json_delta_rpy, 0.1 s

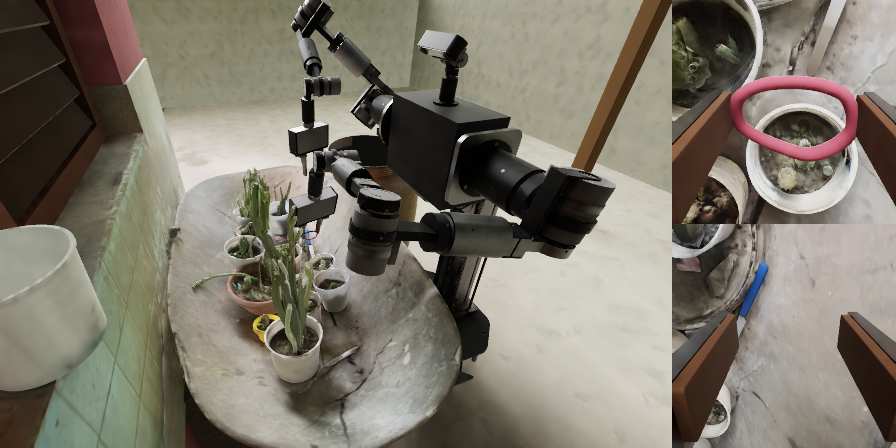R 335 -276 260, 1 0 -100, -94 -35 -1, 42. L 409 -45 152, 4 -27 -96, -98 -21 2, 49. Camera 630 815 791, -28 -78 -56, -94 34 0

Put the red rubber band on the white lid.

{"right": {"grip": 0.55}, "left": {"position": {"x": 12.5, "y": -22.3, "z": -10.8}, "rotation": {"roll": -3.4, "pitch": -0.7, "yaw": -3.5}, "grip": 0.59}}
